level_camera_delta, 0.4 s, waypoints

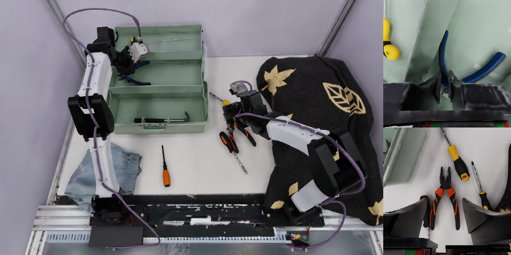R 147 856 532, -27 69 68, 93 -1 38, 77. L -282 792 752, 41 76 51, 43 32 -84, 15. Camera 948, -3 86 50, 100 4 0

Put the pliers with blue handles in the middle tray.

R501556509494506496495 L499483494502501497515
